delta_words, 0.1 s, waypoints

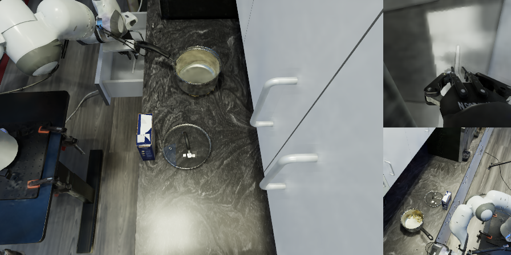R -284 1019 902, 15 99 2, -99 15 5, 28. Camera 880, 0 89 46, 100 0 0

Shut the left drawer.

R left 14 up 80 near 23 tipaway 6 cw 8 tipleft 3 close 1
